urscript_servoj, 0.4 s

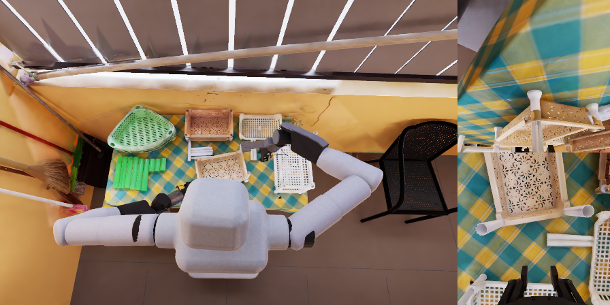R joints 91 57 -114 -107 30 36 49, 359 -175 189, -1 21 -98, 100 4 0, 31. L joints 10 76 57 -125 142 -7 -12, 211 137 103, 46 -54 -71, 76 65 0, 26. Camera 7 -9 1309, 31 -1 -95, 2 -100 1
servoj([1.5803, 0.9965, -1.9920, -1.8609, 0.5310, 0.6274, 0.8576]) # right
rq_move(142) # right
servoj([0.1738, 1.3268, 1.0003, -2.1741, 2.4824, -0.1298, -0.2157]) # left
rq_move(162) # left

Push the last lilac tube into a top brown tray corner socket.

rq_move(140) # right
servoj([0.2210, 1.5111, 0.9993, -2.2766, 2.3257, 0.0072, -0.2695]) # left
rq_move(159) # left
